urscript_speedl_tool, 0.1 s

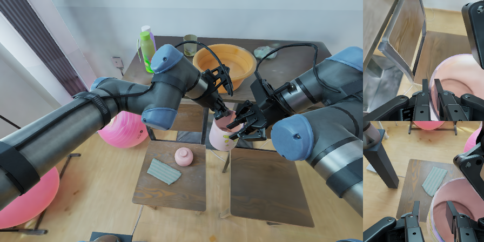R 144 441 275, -64 76 -3, -2 2 100, 35. L 143 455 367, 63 77 8, 10 3 -99, 10. Camera 914, -3 81 59, 100 4 0

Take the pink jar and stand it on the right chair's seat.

speedl(in_tool([-0.009, 0.003, 0.041, 0.00, 0.00, 0.00]), a=5) # right
rq_move(161) # right
speedl(in_tool([0.000, 0.000, 0.000, 0.00, 0.00, 0.00]), a=5) # left
rq_move(255) # left
